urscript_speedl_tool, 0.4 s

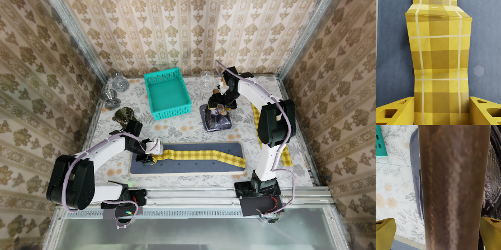R 140 748 531, -32 94 11, 94 31 13, 76. L -185 820 300, 49 87 0, 2 -1 -100, 44. Camera 852, -2 87 50, 100 3 0

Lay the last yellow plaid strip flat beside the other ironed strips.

speedl(in_tool([-0.008, -0.005, -0.111, -0.01, 0.00, -0.04]), a=5) # right
rq_move(46) # right
speedl(in_tool([0.002, 0.003, -0.033, -0.03, 0.00, -0.01]), a=5) # left
rq_move(86) # left
